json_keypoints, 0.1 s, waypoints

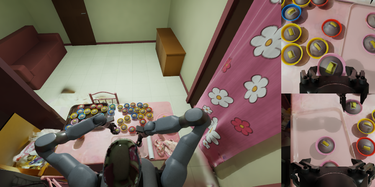R 335 -24 116, 7 41 -91, 99 -16 0, 103. L 450 161 83, 9 -33 -94, -97 -25 0, 72. Camera -81 -64 1206, 67 -2 -74, -5 -100 -2
{"right": {"points": [327.1, -73.2, 224.6, 274.5, -13.8, 115.7, 395.5, -33.7, 115.3]}, "left": {"points": [440.1, 201.2, 195.9, 406.0, 149.9, 83.2, 494.8, 172.4, 83.3]}}

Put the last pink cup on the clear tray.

{"right": {"points": [326.5, -72.7, 224.0, 273.9, -12.8, 115.2, 395.3, -33.7, 114.7]}, "left": {"points": [351.0, 186.0, 194.3, 315.6, 136.4, 81.6, 403.4, 154.9, 81.6]}}
